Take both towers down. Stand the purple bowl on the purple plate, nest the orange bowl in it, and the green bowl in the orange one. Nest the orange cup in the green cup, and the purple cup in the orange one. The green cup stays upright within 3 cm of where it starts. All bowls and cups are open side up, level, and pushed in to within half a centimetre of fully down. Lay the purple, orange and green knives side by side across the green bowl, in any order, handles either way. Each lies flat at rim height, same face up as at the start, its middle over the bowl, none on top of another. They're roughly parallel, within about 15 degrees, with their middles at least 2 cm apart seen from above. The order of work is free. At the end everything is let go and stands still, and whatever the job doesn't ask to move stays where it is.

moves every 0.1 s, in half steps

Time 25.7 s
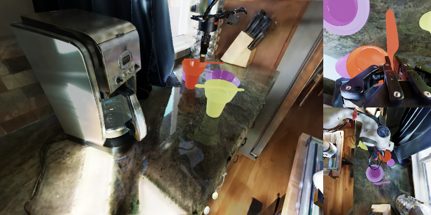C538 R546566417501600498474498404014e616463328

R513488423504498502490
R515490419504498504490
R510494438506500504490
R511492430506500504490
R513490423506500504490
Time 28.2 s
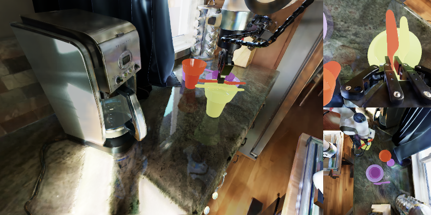C538 R555570378502600498484499401014e636457305

R486500505502506504490
R486500505502506506490
R488500504502504504490
R492500502
R496502502
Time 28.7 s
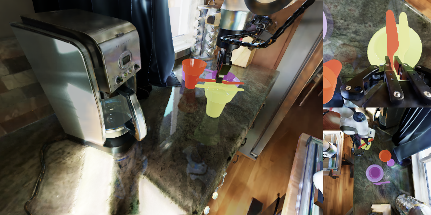C538 R553570378500600500482500402014e636457305

hold
hold
hold
hold
hold
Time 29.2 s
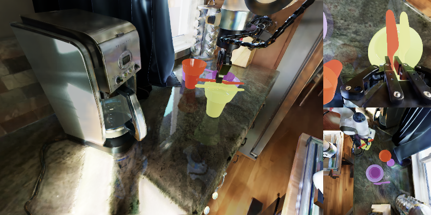C538 R553570378500600500481500402014e636457306

hold
R500500500500498500514
R500500500500500500507
R500500500500500500507
hold
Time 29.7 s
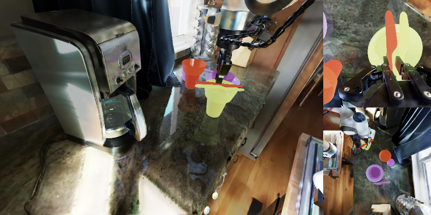C538 R553570378500600500481500402021e636457306

R496474510504498500500
R493448518506498500500
R482442545512496498500
R476442565514496497500
R484458553510498496500
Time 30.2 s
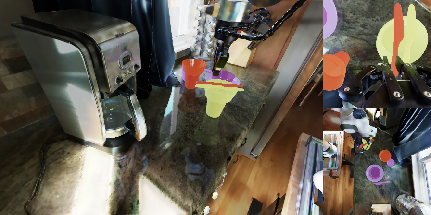C538 R550564384498600506483505402021e635457306

R482476563510498494500
R479488577512498492500
R482494565510500492500
R475500577510500494500
R469502585514500493500
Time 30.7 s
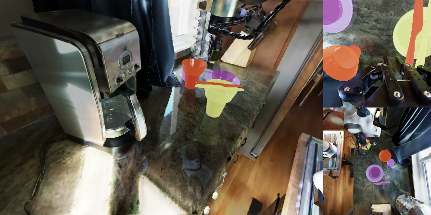C538 R546562394500599512486512402021e631457310

R475500573512500496500
R473502573512500496500
R475504571510500496500
R475502571510500496500
R480500557508502496500
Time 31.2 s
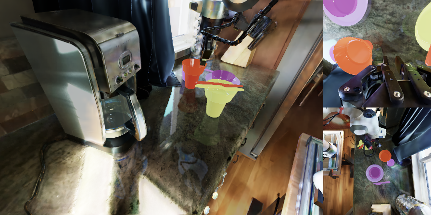C538 R542563405501598519487519403021e625459316

R484504549508502498500
R486506543508502498500
R489508540506500498500
R491506536
R491506536504502498500
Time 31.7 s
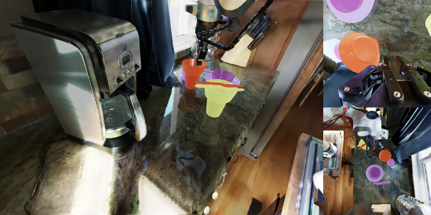C538 R540565410502598522488522403021e621460319

R493504534506500498500
R493504532506500498500
R493504532
R495500526
R497498522
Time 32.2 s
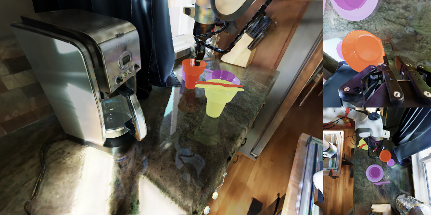C538 R539567413502597523489523403021e619461321

R497496518
R499494516
R499494516
R499494514
R500496512
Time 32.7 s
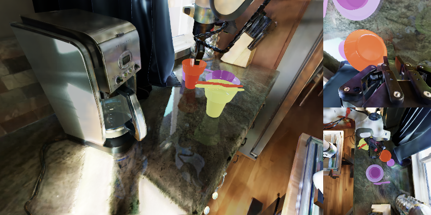C538 R539566415502597524488524404021e619461322

R500498506
hold
hold
R498500496
R500498496
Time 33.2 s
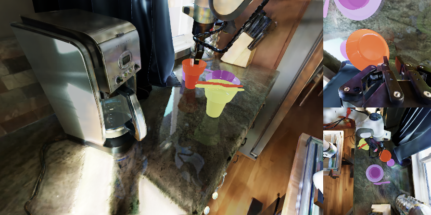C538 R538566415503597525488525404021e618461322

hold
hold
R504500498
hold
hold
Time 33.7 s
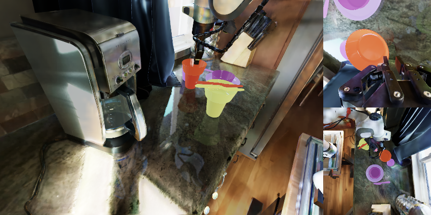C538 R539566415503597524488524404021e618461323

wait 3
R502522506
R502540510
R503554514
R499558516
R497548514
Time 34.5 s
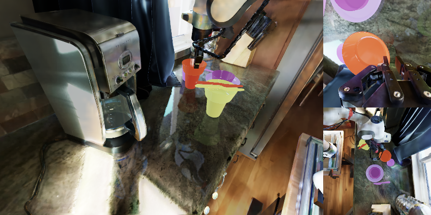C538 R540572417505597523488524404021e616462325

R496534510
R496522508
R496512506
R496506504
R496504504
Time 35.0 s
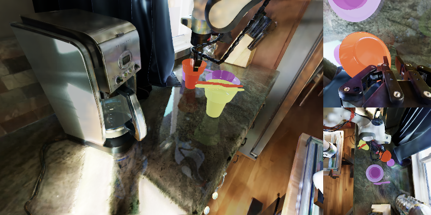C538 R539575417505597523488523404021e615463327

R498504504
R500504502
R502506500
R504504500502500500478
R504500500502500500478
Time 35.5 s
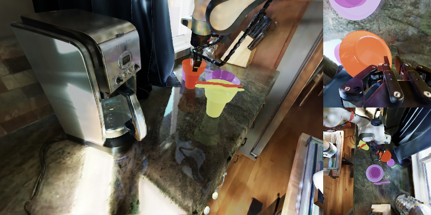C538 R539576418503597524488525404014e615463327

R502498498500500500481
R500496498500500500490
R500496496
R500496496
R500494496
R500494496
R504478498
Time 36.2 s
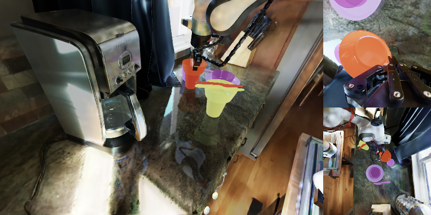C538 R539576418503597525488525404002e615463326

R510462500
R510466500
R510474498
R508486496
R508496494
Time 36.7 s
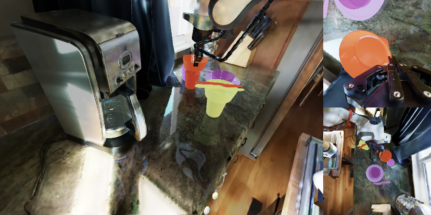C538 R539572419502596526487526404002e617462325

R508500494
R506500494
R504498496
R502498496
hold
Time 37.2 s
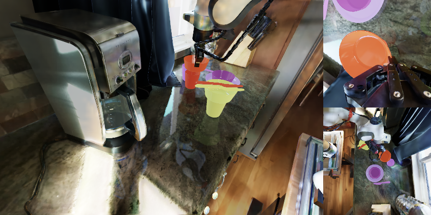C538 R541572418504597525488525404002e617462325

hold
hold
hold
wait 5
R528502509
R557506514
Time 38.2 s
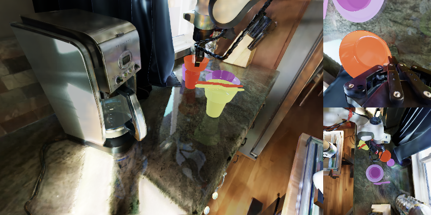C538 R541572418503597524488525404002e617462324

R567506516
R583508517
R591508517
R572508511
R577508513
